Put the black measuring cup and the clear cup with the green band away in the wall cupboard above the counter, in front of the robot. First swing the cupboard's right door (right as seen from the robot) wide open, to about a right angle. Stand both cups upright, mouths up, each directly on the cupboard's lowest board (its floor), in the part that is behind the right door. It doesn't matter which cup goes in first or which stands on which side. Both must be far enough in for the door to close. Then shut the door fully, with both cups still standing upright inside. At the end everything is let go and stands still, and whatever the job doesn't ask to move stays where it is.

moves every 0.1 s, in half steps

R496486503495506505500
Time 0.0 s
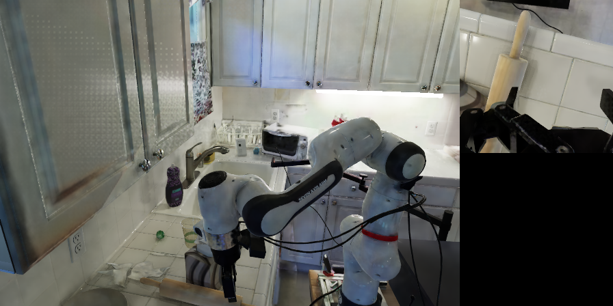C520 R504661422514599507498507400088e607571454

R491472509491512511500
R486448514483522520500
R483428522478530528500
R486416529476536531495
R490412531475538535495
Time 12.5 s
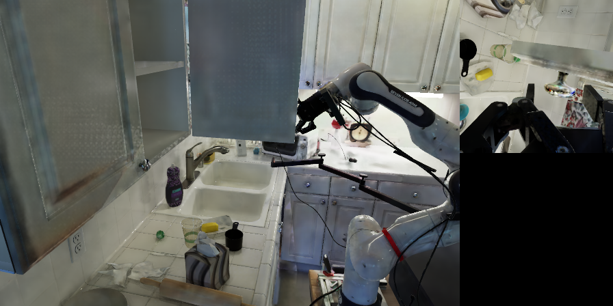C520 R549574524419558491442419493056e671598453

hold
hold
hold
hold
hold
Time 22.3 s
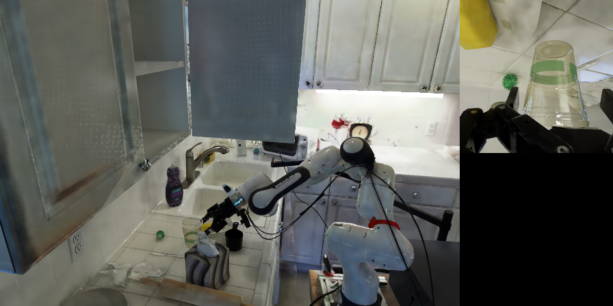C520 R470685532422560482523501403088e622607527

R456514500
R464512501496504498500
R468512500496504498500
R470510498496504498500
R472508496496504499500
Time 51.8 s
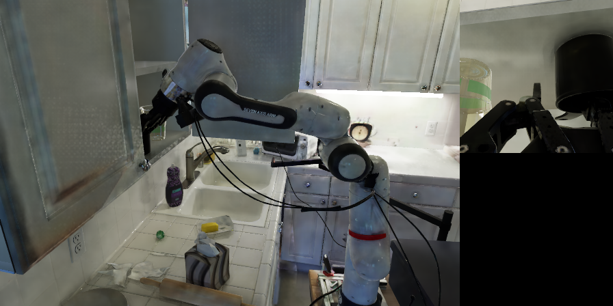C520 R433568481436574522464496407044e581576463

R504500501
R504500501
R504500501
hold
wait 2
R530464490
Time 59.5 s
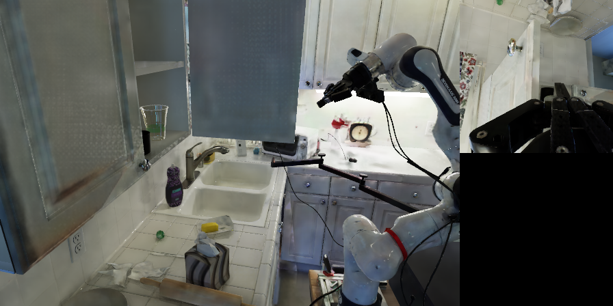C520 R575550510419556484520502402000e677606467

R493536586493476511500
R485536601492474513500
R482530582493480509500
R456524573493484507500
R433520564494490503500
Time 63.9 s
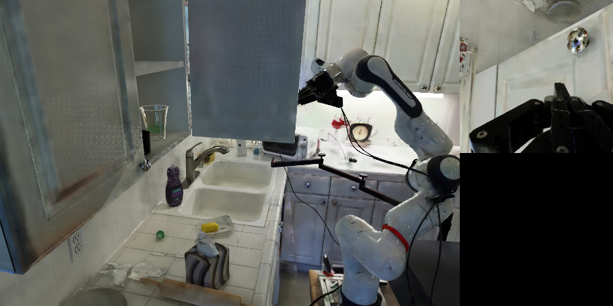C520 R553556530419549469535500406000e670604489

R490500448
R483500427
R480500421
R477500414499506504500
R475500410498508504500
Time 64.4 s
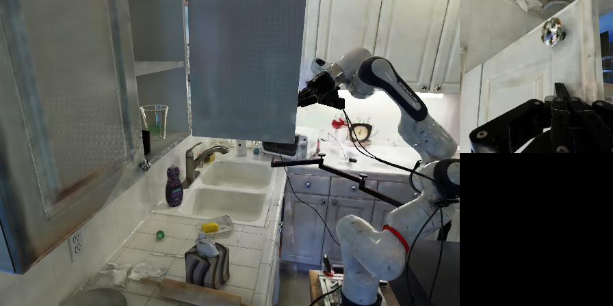C520 R550555517419551470535500406000e672605486

R481500429498506504500
R475502426498506504500
R471500426498506504500
R466500419498508504500
R458500414498508504500
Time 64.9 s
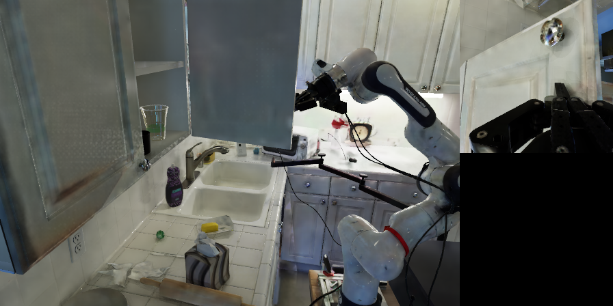C520 R545556502418551474531501405000e675606479

R455500412498508502500
R451500413498508502500
R461498439496506501500
R457498442496506501500
R450496445496508501500
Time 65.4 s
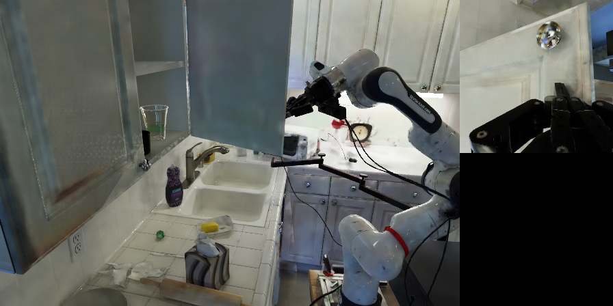C520 R539556488417551477528501404000e676605474

R439494438498510502500
R448494451498508502500
R440494450498508500500
R434494451498508500500
R424492446498510502500
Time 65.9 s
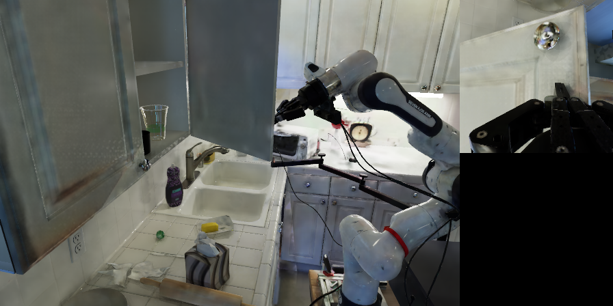C520 R531557477416551480524501403000e674602470

R437492458498508502500
R431492459498508500500
R426490460498508500500
R419488455498508502500
R430488465498508502500
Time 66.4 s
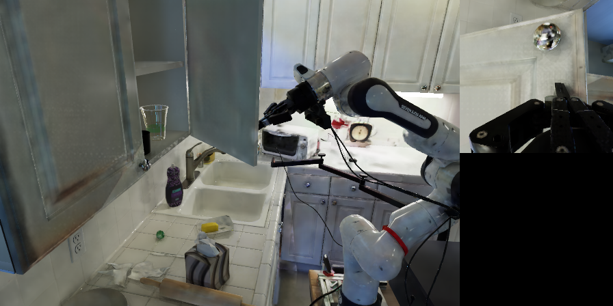C520 R518557466416551484519501402000e669596466

R424488466498508500500
R419486468498508500500
R410484464498510502500
R423480474498508502500
R416480475498508500500
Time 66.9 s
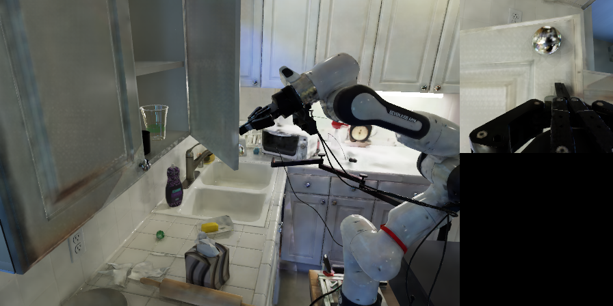C520 R506558458415552488515501401000e662589463

R410478477498508500500
R401476473498508500500
R416476481498506502500
R409476482498508502500
R405476486498508502500
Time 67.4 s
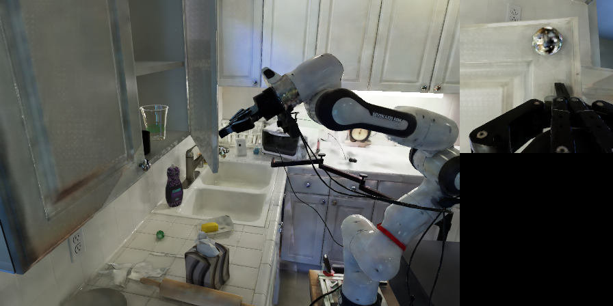C520 R493559453415552491511500401000e653582460

R395474485500510502500
R412474491500508502500
R406476494500508500500
R402476498500508500500
R405474500502508502500
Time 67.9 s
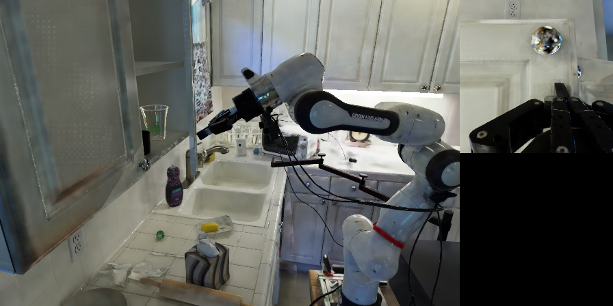C520 R479559449415553493508499400000e641577457

R397474503502510502500
R395476505502510502500
R398476509502510502500
R402476510502508502500
R414476511502508502500
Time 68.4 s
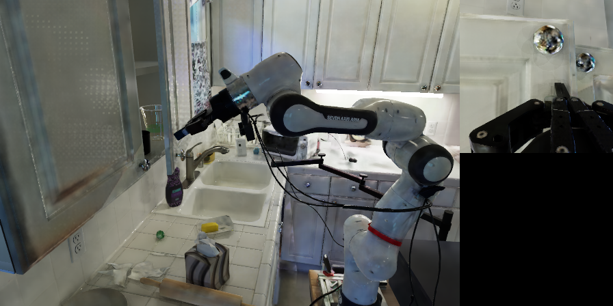C520 R465559449415553497503499400000e628573456

R424476513502506502500
R436476512502506502500
R444476513
R450476512
R456476513
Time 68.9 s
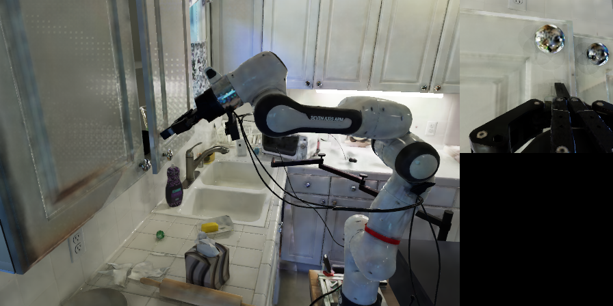C520 R456559450416554499501499400000e620571456

R465478510
R468478510502504502500
R468480510
R470480510
R470482510
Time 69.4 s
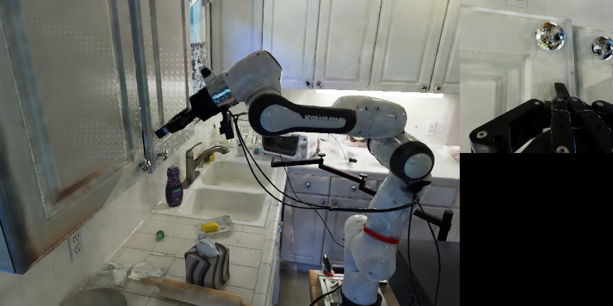C520 R453558450416554499500499400000e617571456

R470482510
R470484510502504502500
R475484509
R479484509
R483482508
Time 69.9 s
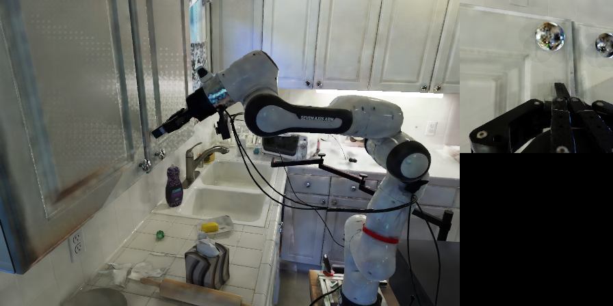C520 R451558450416554500500499400000e615571456

R485482508
R485482508
R485484508
R487488506
R489492505
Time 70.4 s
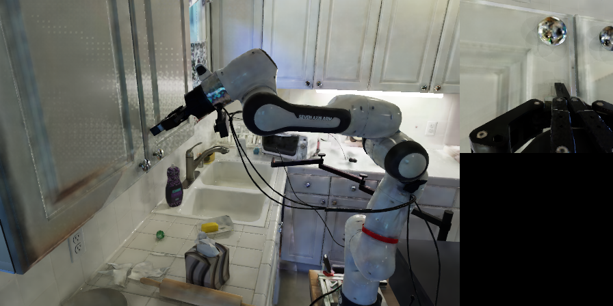C520 R450556451415553501499500400000e613571456

R494496503
R494496503
R494496503
R514482498
R533468494
R570444485500500500540
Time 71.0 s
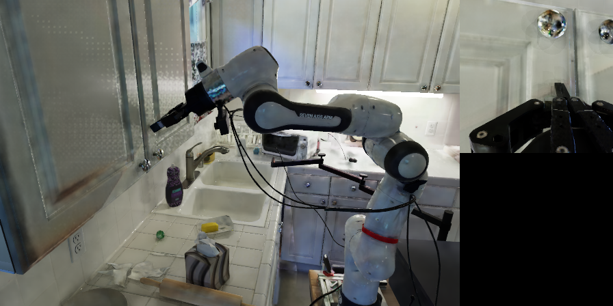C520 R451553451414552501499500400001e614571456

R606430477498500498540
R597446480499500496540
R576470485499500496540
R545498492499500496540
R521516495499500496540
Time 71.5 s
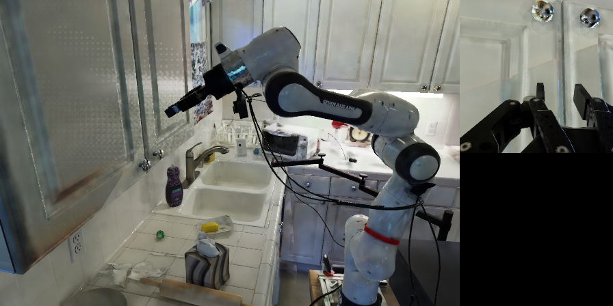C520 R462543449414551502498500400042e620571455

R513522496499498496540
R512522498499498496540
R515516496501498496533
R515510496500498498524
R515504496500498498516
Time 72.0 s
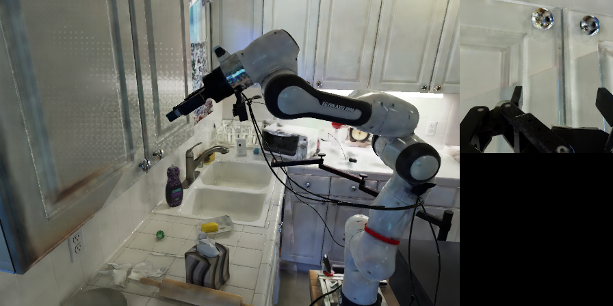C520 R462545449415553502498500400084e620571455

R513502496500498500507
R508500499
hold
hold
R496500501
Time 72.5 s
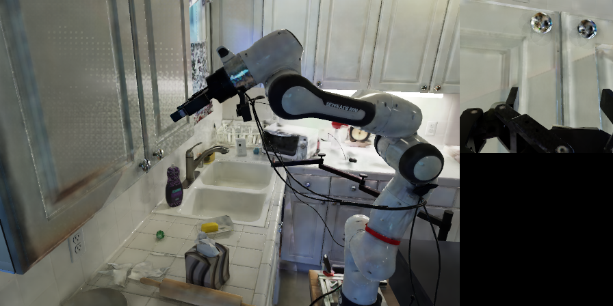C520 R464545448415553502498500400088e622572455

R496500499
R496498498
R496498498
R496496498
R496496499
R496496499
R496496499
R496496499
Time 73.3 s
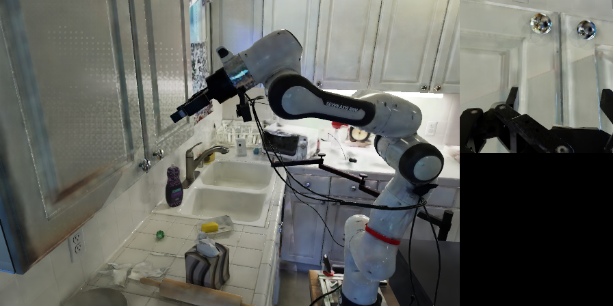C520 R464546448415553501499500400088e622572455

R496496499
R496496499
R496496499
R496498499
R496498499
R496498499
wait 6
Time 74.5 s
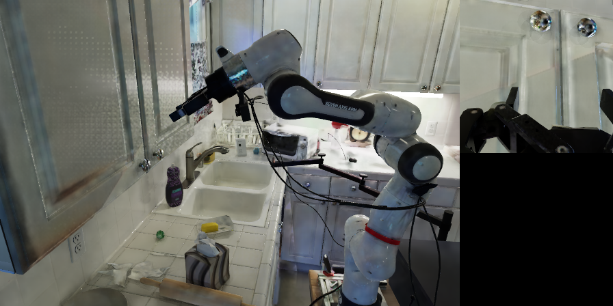C520 R464545448415552501499500400088e622572455

hold
hold
hold
hold
hold
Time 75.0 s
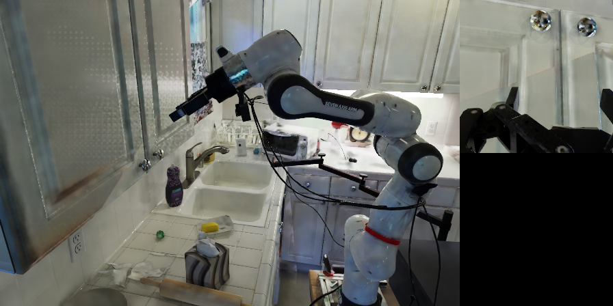C520 R464545448415552501499500400088e622572455

done
